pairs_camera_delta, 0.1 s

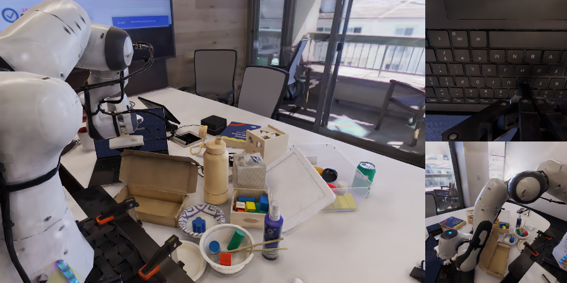R -383 70 1219, -2 75 66, -98 13 -18, 0. Camera 638, -2 -89 -45

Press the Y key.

position x=-3 y=-2 z=+3 rotation rx=+0.2 ry=-1.3 rz=+0.2
